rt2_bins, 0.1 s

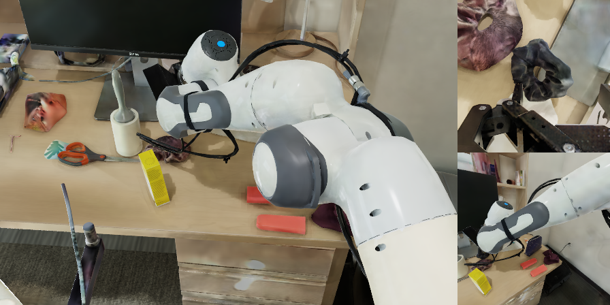R 864 245 104, 52 22 -83, 76 32 56, 80. Camera -137 266 936, 70 -10 -71, -14 -99 0

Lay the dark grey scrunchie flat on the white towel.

0 129 128 125 129 127 129 23
